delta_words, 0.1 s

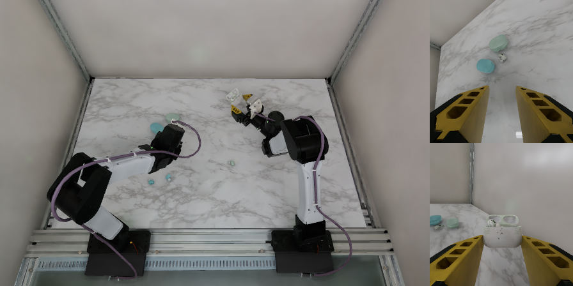R 105 835 676, -68 -9 73, 73 -21 65, 58. L -166 876 522, -9 68 73, 88 40 -26, 40. Camera 956, 1 86 50, 100 -1 0

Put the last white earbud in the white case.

R right 1 down 5 tipnear 1 close 11 L down 3 away 22 tipaway 8 ccw 16 tipright 5 open 1
